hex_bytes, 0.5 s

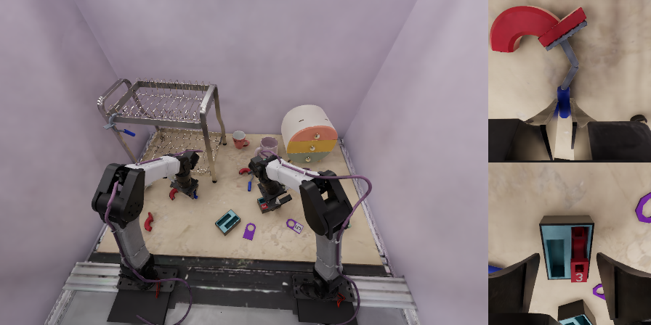R 107 759 399, 34 94 9, 34 -3 -94, 78. L -251 785 445, -20 97 11, 44 -1 90, 14. Camera 801, -1 78 63, 100 1 0

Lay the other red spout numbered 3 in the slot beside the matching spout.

96877E4ECB728346A97346FE7C960C6456D798CFFF
